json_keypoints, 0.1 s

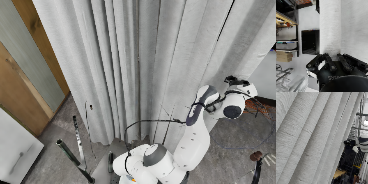R 609 -380 692, 96 -8 -25, 8 100 -2, 27. Camera -253 -155 1437, 54 27 -80, 45 -90 0
{"arm": {"points": [493.3, -370.0, 722.5, 607.2, -403.3, 692.7, 610.9, -356.8, 691.7]}}

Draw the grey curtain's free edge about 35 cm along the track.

{"arm": {"points": [498.7, -420.3, 723.1, 614.1, -435.4, 692.2, 615.0, -415.4, 692.3]}}
